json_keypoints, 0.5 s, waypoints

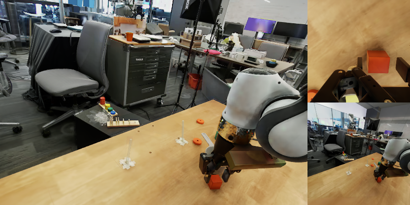R 531 135 34, -1 0 -100, 48 87 0, 59. Camera 383 568 464, 66 -60 -45, -62 -78 13
{"arm": {"points": [531.8, 135.3, 154.4, 511.9, 100.8, 34.5, 550.2, 170.1, 34.3]}}

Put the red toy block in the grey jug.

{"arm": {"points": [529.3, 134.7, 153.8, 510.0, 99.9, 33.8, 547.9, 169.2, 33.7]}}
